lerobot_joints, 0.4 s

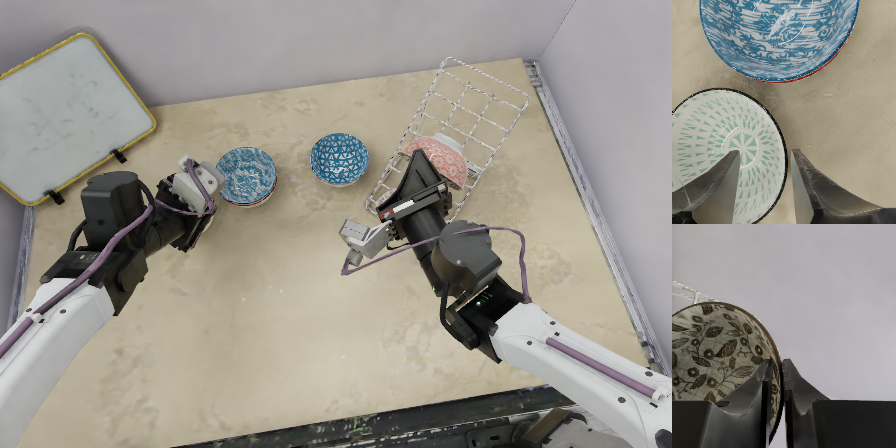R joints 27 85 39 41 15 -103, 426 -173 226, 97 21 -11, 5 27 96, 6. L joints -11 100 66 -7 16 34, 451 188 103, 64 -41 -64, -69 -68 -26, 32. Camera 143 -16 738, 36 -4 -93, -15 -99 -1
{"right_j1.pos": 27.2, "right_j2.pos": 85.3, "right_j3.pos": 38.5, "right_j4.pos": 41.1, "right_j5.pos": 15.1, "right_j6.pos": -103.1, "right_grip.pos": 7, "left_j1.pos": -11.0, "left_j2.pos": 99.5, "left_j3.pos": 65.6, "left_j4.pos": -7.2, "left_j5.pos": 16.1, "left_j6.pos": 33.7, "left_grip.pos": 37}

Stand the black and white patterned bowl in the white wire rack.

{"right_j1.pos": 27.7, "right_j2.pos": 97.0, "right_j3.pos": 33.3, "right_j4.pos": 60.2, "right_j5.pos": 14.8, "right_j6.pos": -105.9, "right_grip.pos": 0, "left_j1.pos": -11.0, "left_j2.pos": 99.5, "left_j3.pos": 65.6, "left_j4.pos": -7.2, "left_j5.pos": 16.1, "left_j6.pos": 33.7, "left_grip.pos": 37}
